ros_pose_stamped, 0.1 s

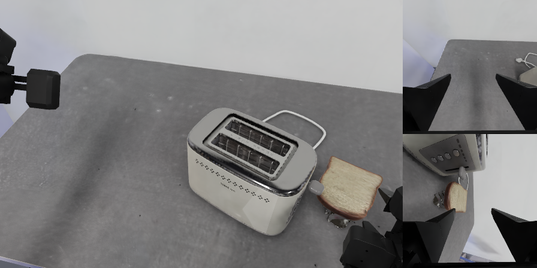R 282 -323 167, 94 10 -33, 34 -5 94, 71. L 352 317 282, 77 3 -64, 3 -100 -1, 86. Camera -31 -80 630, 68 13 -72, 19 -98 0
right_pose: {position: {x: 0.2821, y: -0.3228, z: 0.1667}, orientation: {x: 0.570, y: 0.584, z: 0.445, w: 0.368}}
right_gripper: {position: 0.0707}
left_pose: {position: {x: 0.3518, y: 0.3169, z: 0.2815}, orientation: {x: -0.905, y: -0.013, z: -0.425, w: 0.010}}
left_gripper: {position: 0.0860}

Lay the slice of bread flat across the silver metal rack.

right_pose: {position: {x: 0.2809, y: -0.3228, z: 0.1708}, orientation: {x: 0.573, y: 0.586, z: 0.443, w: 0.365}}
right_gripper: {position: 0.0716}
left_pose: {position: {x: 0.3518, y: 0.3169, z: 0.2818}, orientation: {x: -0.905, y: -0.013, z: -0.426, w: 0.010}}
